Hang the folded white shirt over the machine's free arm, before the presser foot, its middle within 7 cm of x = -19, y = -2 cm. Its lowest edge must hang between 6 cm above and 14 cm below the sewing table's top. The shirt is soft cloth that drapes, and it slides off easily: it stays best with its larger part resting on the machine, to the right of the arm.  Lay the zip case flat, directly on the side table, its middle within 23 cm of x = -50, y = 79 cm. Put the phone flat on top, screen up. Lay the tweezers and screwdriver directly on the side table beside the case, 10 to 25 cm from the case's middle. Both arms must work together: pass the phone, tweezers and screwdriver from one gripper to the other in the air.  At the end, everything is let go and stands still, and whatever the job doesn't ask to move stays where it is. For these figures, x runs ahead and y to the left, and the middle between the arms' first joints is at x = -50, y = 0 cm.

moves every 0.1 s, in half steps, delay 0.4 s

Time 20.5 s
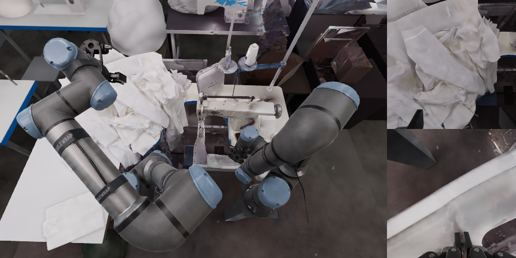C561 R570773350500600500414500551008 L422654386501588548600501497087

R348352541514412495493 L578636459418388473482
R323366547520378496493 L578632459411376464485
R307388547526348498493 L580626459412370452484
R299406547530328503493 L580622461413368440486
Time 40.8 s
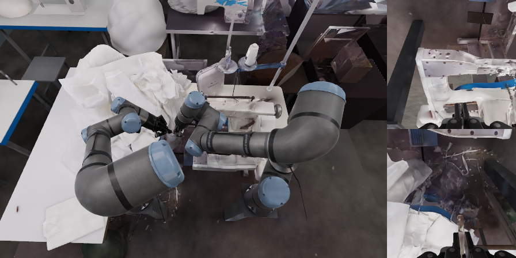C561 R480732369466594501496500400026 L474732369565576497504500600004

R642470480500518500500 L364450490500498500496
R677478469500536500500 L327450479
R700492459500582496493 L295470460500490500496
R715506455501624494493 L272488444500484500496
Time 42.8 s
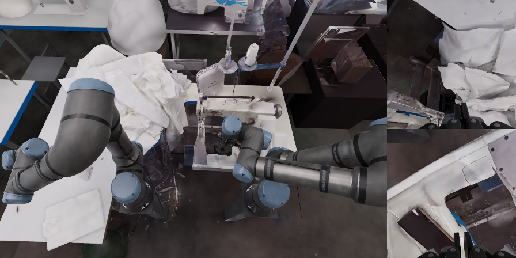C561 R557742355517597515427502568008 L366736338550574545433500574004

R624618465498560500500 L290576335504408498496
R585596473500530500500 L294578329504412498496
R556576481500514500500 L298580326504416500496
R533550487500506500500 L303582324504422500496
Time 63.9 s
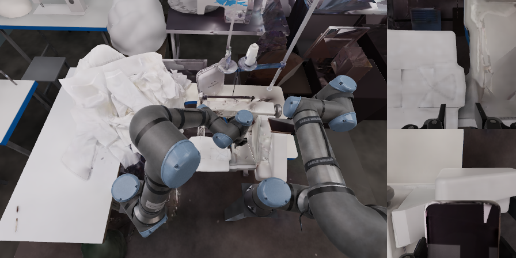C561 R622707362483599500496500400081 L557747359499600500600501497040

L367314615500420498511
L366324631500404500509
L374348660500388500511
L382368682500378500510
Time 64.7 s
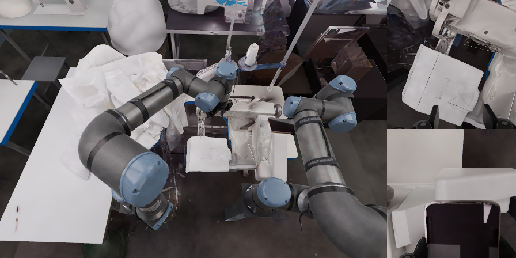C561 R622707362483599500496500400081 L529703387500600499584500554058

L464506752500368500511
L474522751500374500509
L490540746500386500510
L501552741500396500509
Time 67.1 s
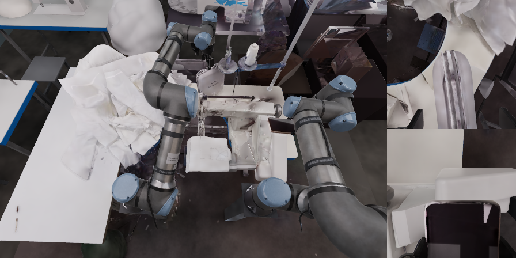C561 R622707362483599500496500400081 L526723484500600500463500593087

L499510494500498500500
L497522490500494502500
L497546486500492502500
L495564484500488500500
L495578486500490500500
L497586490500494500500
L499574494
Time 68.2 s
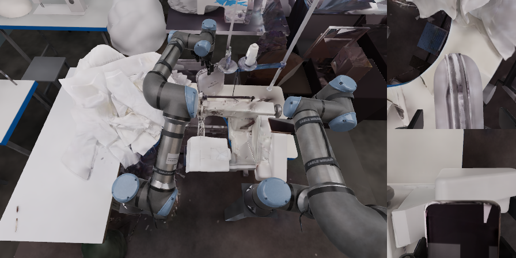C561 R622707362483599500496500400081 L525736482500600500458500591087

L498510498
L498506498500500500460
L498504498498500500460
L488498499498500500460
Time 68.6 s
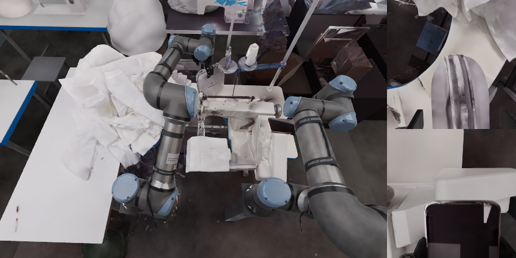C561 R622707362483599500496500400081 L525739481500600500458500591075

L478492498498500500460
L454490500498500500460
L432488502
L413486502
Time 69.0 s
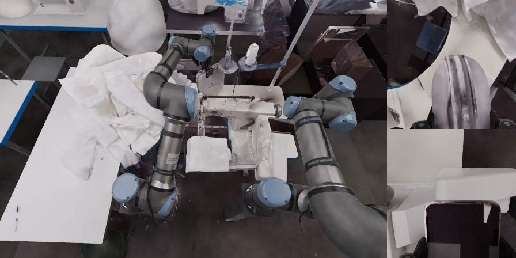C561 R622707362483599500496500400081 L525740481500600500458500591058

L401486505
L397480505
L397476503
L414450498
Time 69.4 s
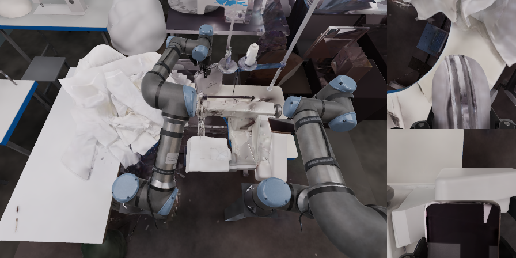C561 R622707362483599500496500400081 L518740481500600499458501591058

L432426494
L451388488
L463358483
L470334475
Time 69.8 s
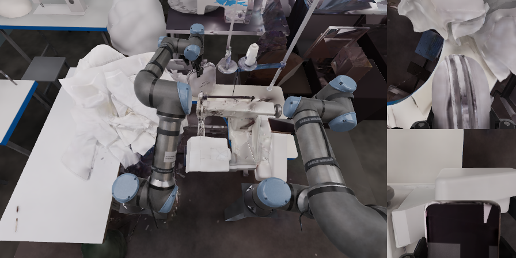C561 R622707362483599500496500400081 L508738482500600499458501591058

L474314472
L475304460502500502490
L476298452
L473294439499500510490
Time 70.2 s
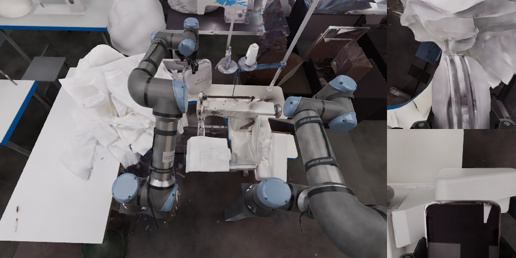C561 R622707362483599500496500400081 L502726480500600499458501591058

L474292429495500516490
L472300425492500519490
L477306422492500521490
L478330428492500517490
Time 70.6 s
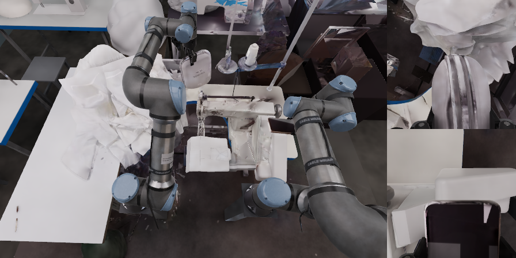C561 R622707362483599500496500400081 L499700474499600498458501591058

L482350434495500514490
L484388448497500510490
L489420461497500506490
L492448475
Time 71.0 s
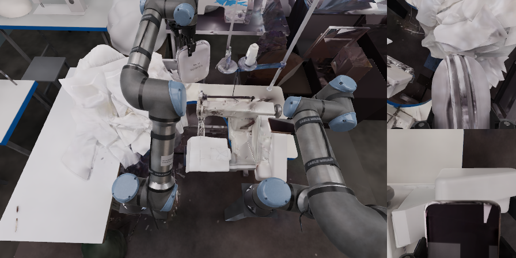C561 R622707362483599500496500400081 L496680467491600495458501591058

L495468486
L497482492
L498490496
L500494498
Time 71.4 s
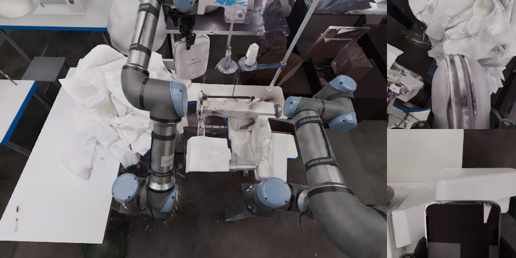C561 R622707362483599500496500400081 L494667461488599494458501591058

hold
hold
hold
hold
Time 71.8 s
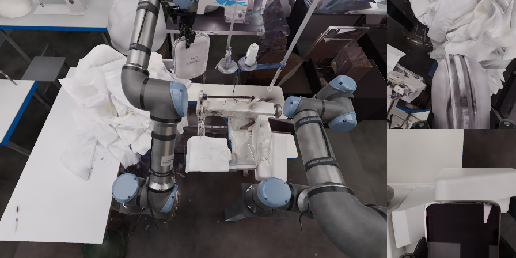C561 R622707362483599500496500400081 L494665460487599493458501591058

hold
hold
hold
L493500487
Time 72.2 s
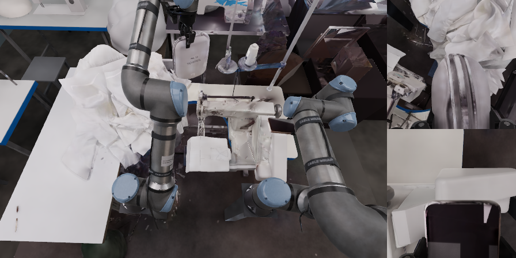C561 R622707362483599500496500400081 L494665460487599493458501591058

L486498477
L467492439
L448484405500502500490
L426480361500506498490
L409478327500508498490
L395476304500512496490
L388478289501514494490
L378482285499516492490
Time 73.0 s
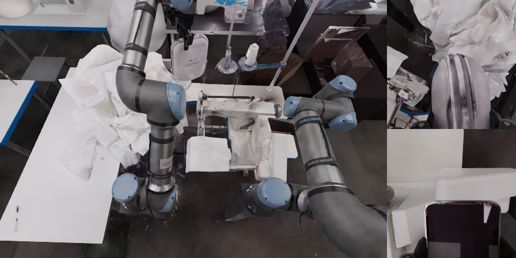C561 R622707362483599500496500400081 L490664452487599493458501591058

L370486284497518492490
L358496291497522492490
L345502298495524492490
L330514310495526490490
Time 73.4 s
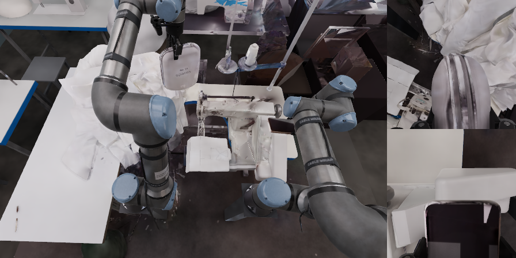C561 R622707362483599500496500400081 L477661429489599494463501593058

L319522320495526490490
L306534334493526489490
L297542346491528489490
L288550359491528489490
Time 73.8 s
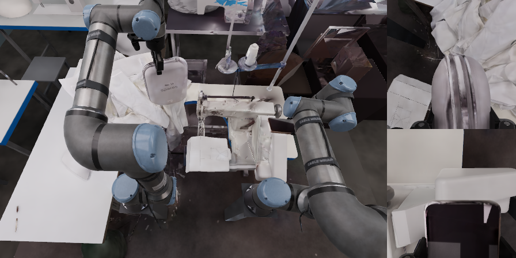C561 R622707362483599500496500400081 L459660404491599493471504596058

L283554365489528489490
L278556370487526489490
L276558372487524491490
L276560374485522491490
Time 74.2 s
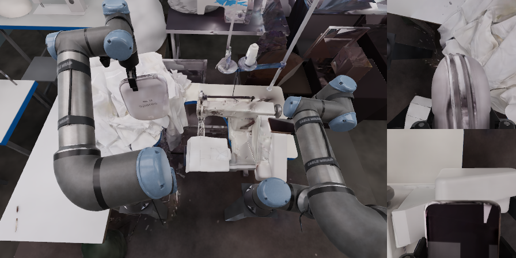C561 R622707362483599500496500400081 L435664385495599490483509598058

L278564374485520493490
L282570374484518495490
L284578377484516495490
L290588379482512496490
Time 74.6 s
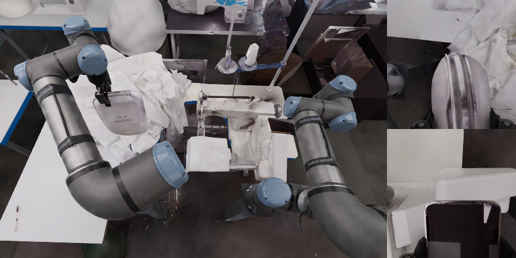C561 R622707362483599500496500400081 L404671368498599485495515599058

L294596382482508496490
L301604384476502498490
L305612387472498500490
L313620391464492499490
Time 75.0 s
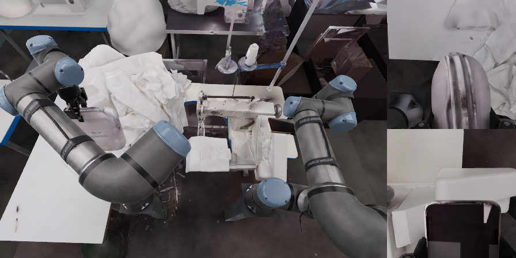C561 R622707362483599500496500400081 L378680354499598478502522598058

L319626394456488498490
L328634397448482497490
L334640399442480497490
L340642404438476497490
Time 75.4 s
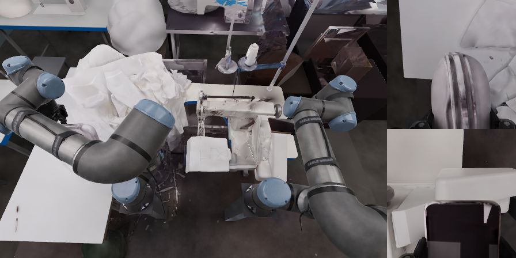C561 R622707362483599500496500400081 L357691343499595469502531595058

L342644406434476496490
L343646408432476494490
L345646408430474492490
L347648410433476490490
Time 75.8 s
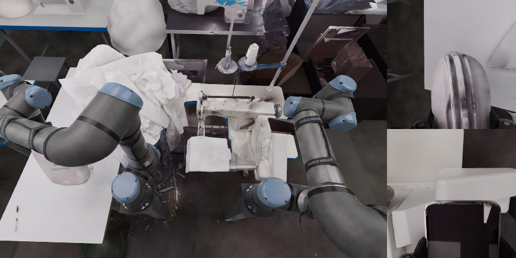C561 R622707362483599500496500400081 L333710329504584446495554584058

L347648410435476488490
L351650415441480489490
L357650417445482487490
L368652424453484488490
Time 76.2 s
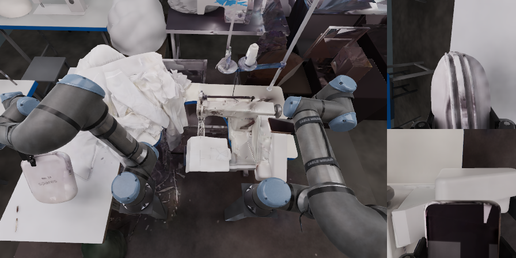C561 R622707362483599500496500400081 L317725320512568428489573567058

L380654431459486488490
L397654441465490491490
L412654450469492491490
L427652459475494492490
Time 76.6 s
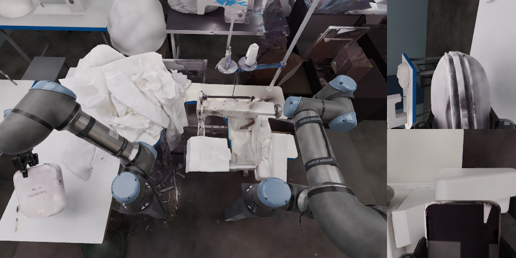C561 R622707362483599500496500400081 L297745309523546414488589544058

L437648466480494494490
L454634474486496495490
L468618481492498497490
L481594486
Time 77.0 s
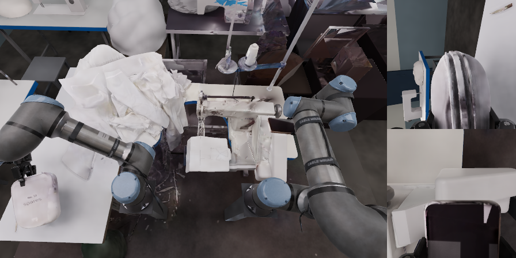C561 R622707362483599500496500400081 L285763303528533410490594531058

L491574491
L494548495
L498530498
L498516498
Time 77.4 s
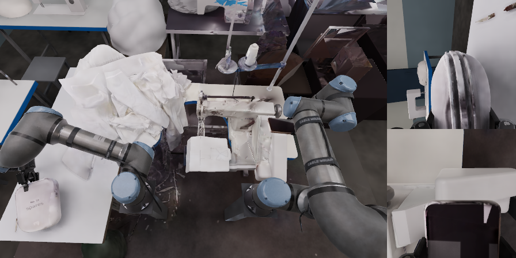C561 R622707362483599500496500400081 L281778300529529409491596527058

L500510498
L502506498
L502504498
L502504498
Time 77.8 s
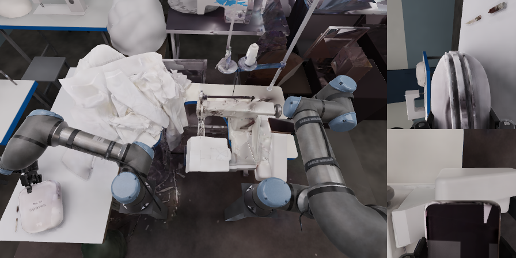C561 R622707362483599500496500400081 L280782300529528409491596527058

L502504498
L502504498
L502504498
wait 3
L502502500500498500530
L502500500500498500530
L502500500500500500530
L502500500500500500530
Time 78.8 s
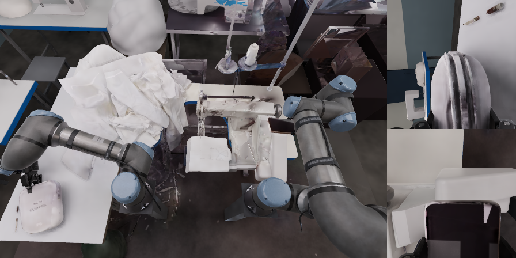C561 R622707362483599500496500400081 L280783300529528409491596527058

L500508504516500505527
L497516508531500509510
L494524518557500517500
L490530527578500525500
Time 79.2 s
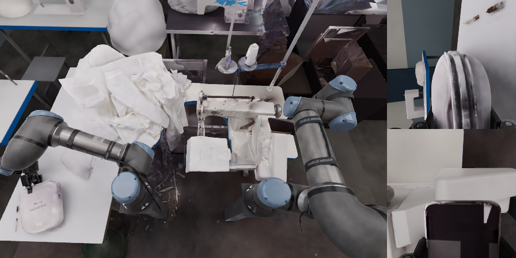C561 R622707362483599500496500400081 L280783300530528409491596527077

L482520547570502524500
L474508564557502519500
L469480578539502515500
L468458586527502510500
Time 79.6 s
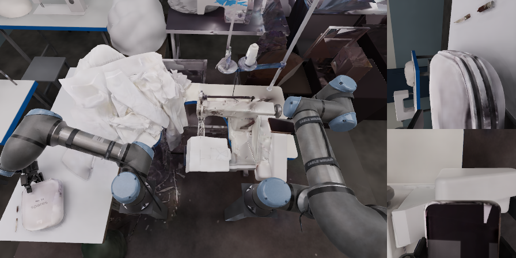C561 R622707362483599500496500400081 L281787301528547417485588545087

L473416582521502508500
L473380574517502508500
R486502501 L496348570518500506500
R472502500 L516326566518500506500
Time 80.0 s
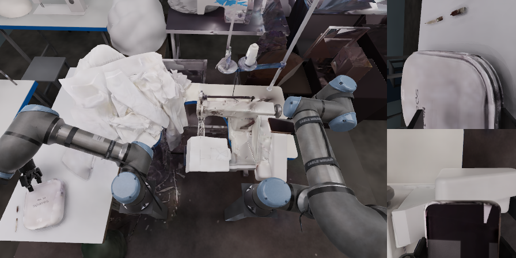C561 R622707362483599500496500400081 L278786310524564427480576561087

R430504500 L560318568522500506500
R394506501 L602318569526502504500
R351510501 L642326571530504501500
R323512501 L670332571534506499500
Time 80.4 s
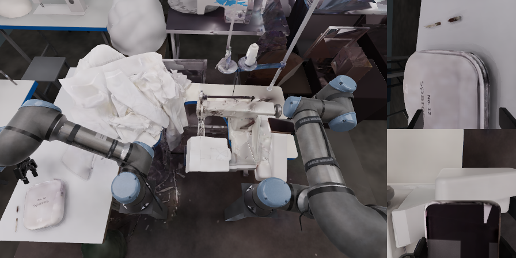C561 R621707362483599500496499400081 L276770318522570432478571567087

R303514499 L691340571537506495500
R293514498 L700344572539508491500
R287516497 L711352571537510489500
R283518499 L717360571537512489500
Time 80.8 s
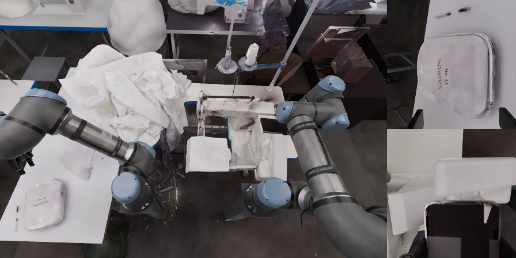C561 R605708362483599500496499400081 L291749326521578441478563575087

R281522501 L725372570535512491500
R279528503 L731384568535512493500
R277534505 L739400567533512493500
R275540506 L745412566533510495500
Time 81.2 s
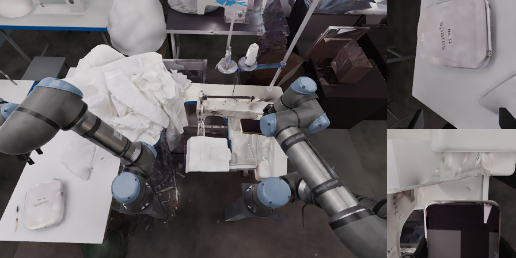C561 R580710362483599500496499400081 L316731335522585453483551585087

R272548508 L749428564533512495500
R270554512 L754440562533512495500
R266560516 L756452563533512495500
R266566518 L758458561533512495500
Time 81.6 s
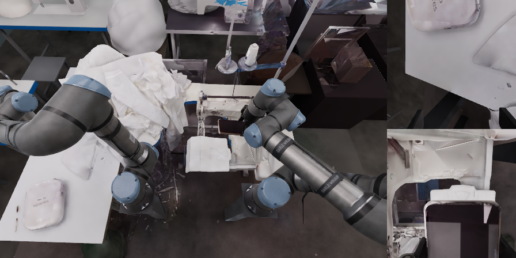C561 R553714363483599500497500400081 L344718344523591464489539592087

R273570520 L758464561532510497500
R283572521 L758466559530510497500
R312566520 L758466559530510497500
R336558518 L760466557529510494500
